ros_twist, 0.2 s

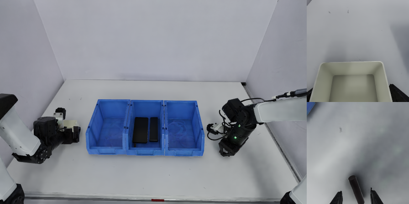R 270 -297 26, 9 9 -99, 69 -72 0, 37. L 367 382 31, 86 2 -51, 1 -100 -1, 92. Camera -179 -6 675, 76 1 -66, 2 -100 0

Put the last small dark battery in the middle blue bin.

right_twist: {linear: {x: -0.001, y: -0.001, z: -0.020}, angular: {x: 0.02, y: 0.00, z: 0.00}}
right_gripper: {position: 0.038}
left_twist: {linear: {x: 0.003, y: -0.001, z: 0.109}, angular: {x: -0.01, y: 0.62, z: -0.02}}
left_gripper: {position: 0.093}
